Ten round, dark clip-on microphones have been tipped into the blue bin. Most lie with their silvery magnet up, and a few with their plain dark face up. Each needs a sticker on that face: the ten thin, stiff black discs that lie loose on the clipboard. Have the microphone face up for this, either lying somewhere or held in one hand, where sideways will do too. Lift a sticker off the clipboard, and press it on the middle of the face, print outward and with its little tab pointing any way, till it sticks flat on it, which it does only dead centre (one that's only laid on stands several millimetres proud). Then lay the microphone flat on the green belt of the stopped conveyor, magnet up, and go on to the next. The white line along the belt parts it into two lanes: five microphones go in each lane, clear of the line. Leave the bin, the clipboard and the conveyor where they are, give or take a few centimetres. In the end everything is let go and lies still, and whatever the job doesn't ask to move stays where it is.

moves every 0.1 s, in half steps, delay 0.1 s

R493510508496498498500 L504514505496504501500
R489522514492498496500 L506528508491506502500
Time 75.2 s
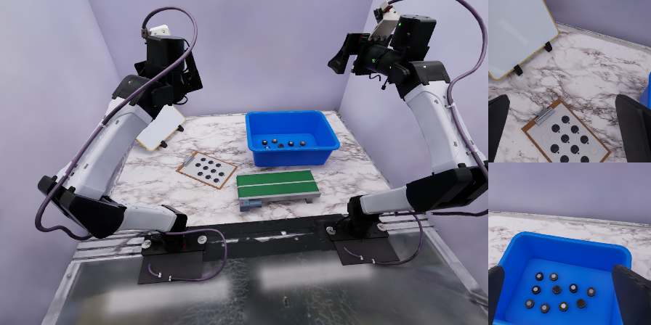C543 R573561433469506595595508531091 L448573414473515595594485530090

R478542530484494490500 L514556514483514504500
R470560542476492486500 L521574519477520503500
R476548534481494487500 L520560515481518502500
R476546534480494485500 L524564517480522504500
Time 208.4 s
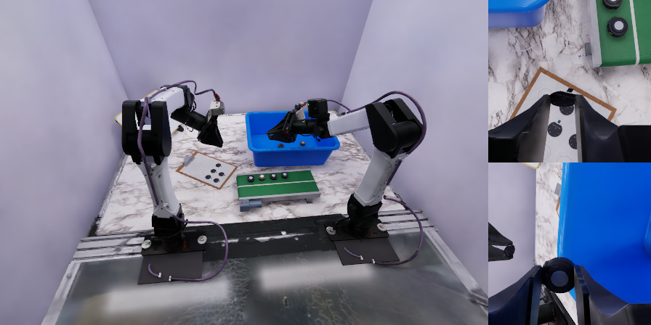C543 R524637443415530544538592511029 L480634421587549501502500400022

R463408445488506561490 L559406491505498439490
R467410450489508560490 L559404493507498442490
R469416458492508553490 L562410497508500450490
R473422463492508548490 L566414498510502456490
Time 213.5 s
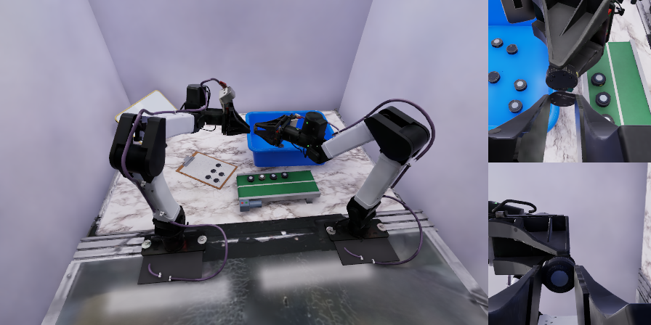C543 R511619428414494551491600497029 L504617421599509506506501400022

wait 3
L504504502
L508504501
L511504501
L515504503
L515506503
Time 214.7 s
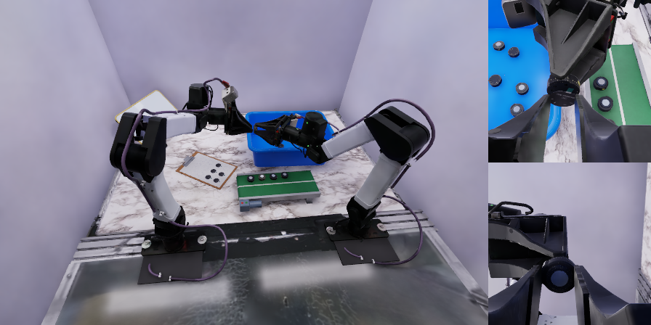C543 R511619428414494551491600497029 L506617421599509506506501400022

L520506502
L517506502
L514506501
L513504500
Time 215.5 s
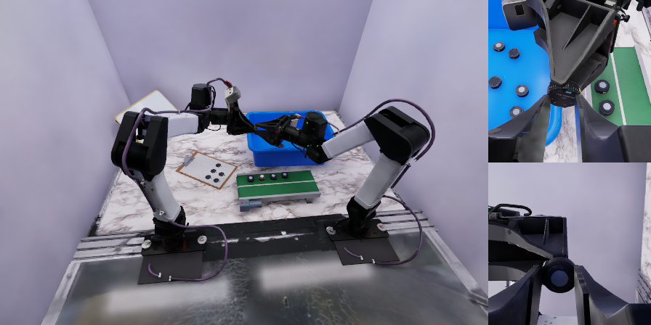C543 R511619428414494551492600497029 L508617422599509507507501400022

L510506497
R497498497 L509504495
R496498495 L508502494
R495496494 L508502494
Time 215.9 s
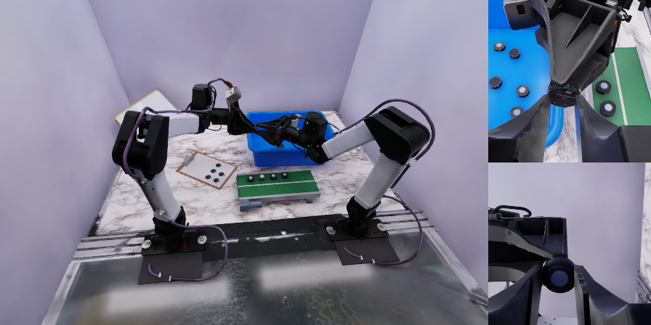C543 R511620429415495552492600497029 L508618423599509508507501400022

R495496494 L508502494
R495496494 L508502494
R495496494 L507502492
R495496494 L507502492
R495496494 L507502492
R494496492 L507502492
R494496492 L507502492
R494496492 L498500491497504500534
R495496494 L492500491497504500534
R495496494 L490500490497504500528
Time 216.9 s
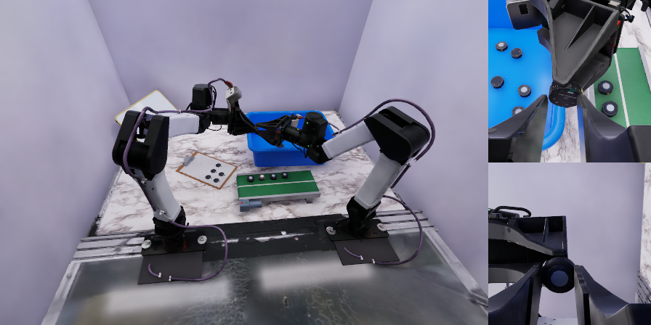C543 R511620428414495551492600496029 L508618423599509509509501400053

R499494498 L487498487497506500500
R507496505 L475500495
R512496506 L469500497
R515496506 L453498497
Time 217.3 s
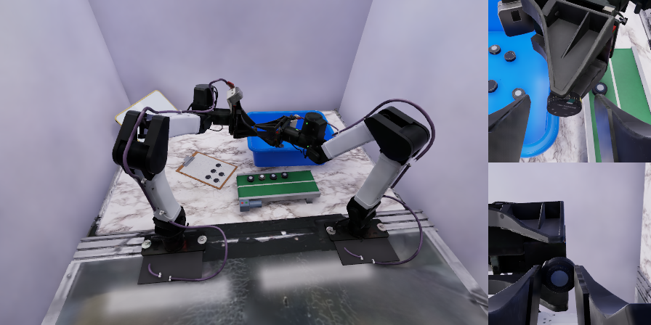C543 R510620427414495550492600496029 L509618421599509505505500400055

R519496505 L439496495
R521502501505498496490 L429502501492490506500
R524504498508496491490 L428508499486482511500
R528510493512492483490 L436516500478474518500
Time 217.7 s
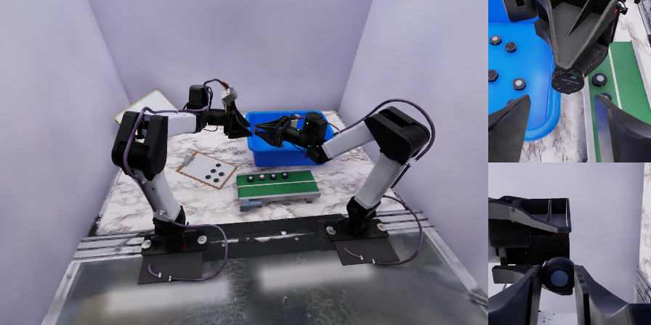C543 R511620428413495550493600497029 L504619422599511507507497400055

R528514487515490477490 L440524502472468523500
R531522485519486469490 L442534511466462525500
R532530482521482462490 L442542514461458529500
R533536481522480457490 L441546517460454530500
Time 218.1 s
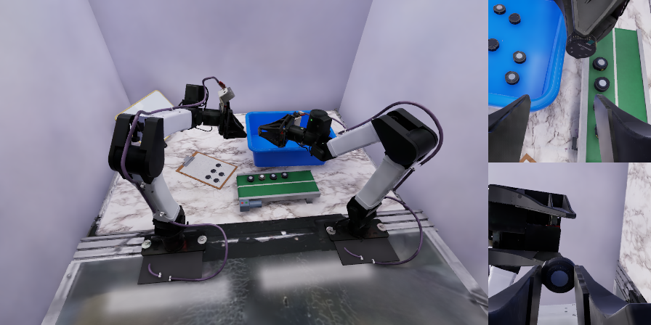C543 R515622427411501546503600504029 L499622423597521516519487403055

R533534481525478454490 L441546517461454531500
R533528481528476455490 L443544515461452531500
R536528481528476455490 L443546515460452530500
R538532480528476455490 L444548514457452530484
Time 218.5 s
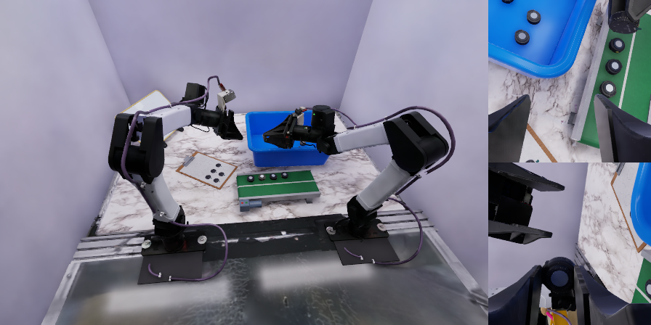C543 R519626424409515539522596516029 L494627426588537529539476411055

R539534479525476454490 L446550513457454530484
R539534479525476454490 L449552513456454531489
R539534479525476454490 L449556510456454531500
R541532477525476454490 L448556509456454531500
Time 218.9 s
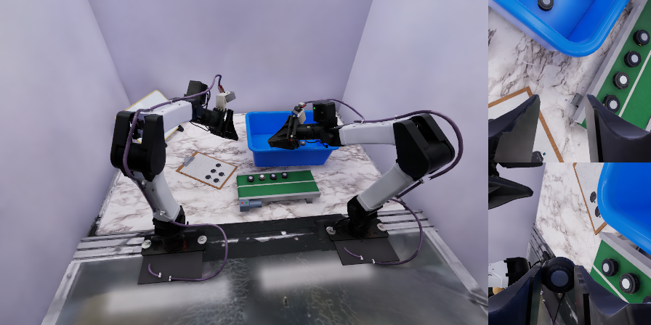C543 R524631422411532532542585532029 L490633429574556538561468427039

R544532478525476454490 L447554507456452531500
R545532479525478454490 L447552507456452531500
R547532482526480453490 L448550506457452530500
R549532484526480453490 L447550504457454530500
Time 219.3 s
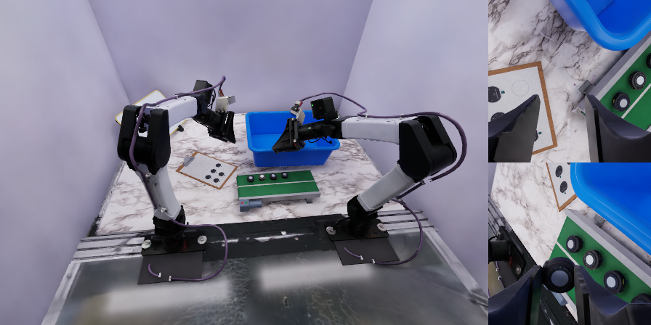C543 R528636418415546526553570547029 L486640432558571539577466447039

R549530484528480452490 L446550503457454530500
R548528487528480452490 L444548501456454531500
R547528485528480452490 L445546498456454531500
R546526483528480455490 L445546496456454531500
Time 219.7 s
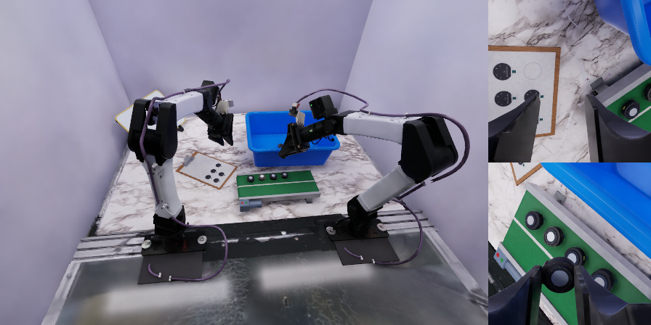C543 R533641417424559525561553559029 L483645435544583535588468466039

R546526483528480455490 L444546494456454531500
R546526486528480455490 L444546491456454531500
R545528489529480453490 L443546490454454532500
R544528490526484456490 L443546487456454531500
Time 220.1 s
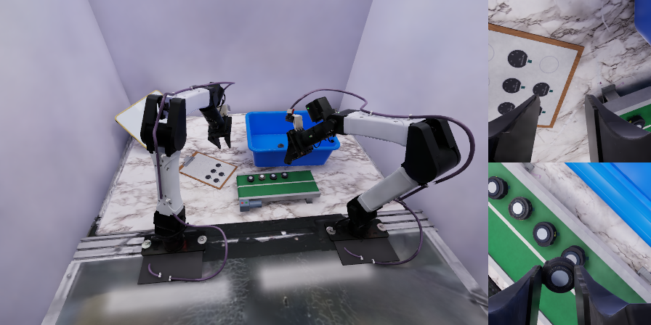C543 R538647413436572526562529572029 L479653439525594525597477491039

R543528493524486460490 L443544484456456531500
R541530493519490464490 L447540479461460529500
R539536491515492467490 L448534478465466526500
R535548489509494472490 L450528476469470522500
